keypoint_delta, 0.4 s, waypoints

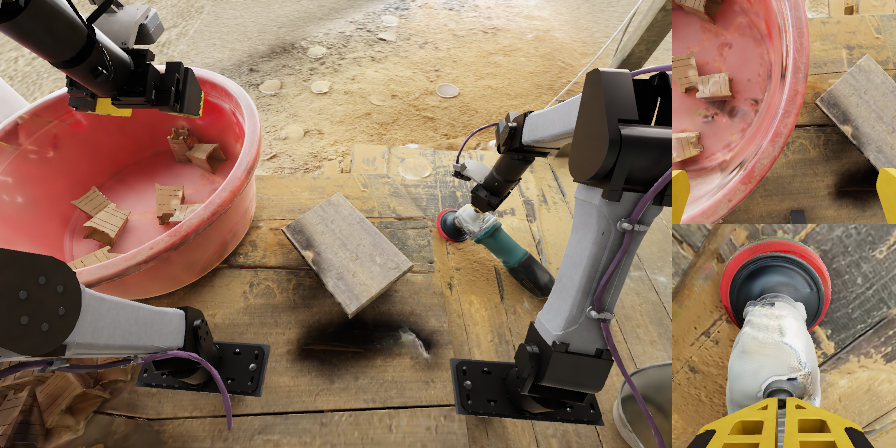R 336 618 470, -4 99 10, 72 -3 69, 0. L -261 255 380, 6 89 46, 100 -1 -10, 93. Camera 751, -3 82 57, 100 4 0

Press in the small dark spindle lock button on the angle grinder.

R520469490460496476503500519
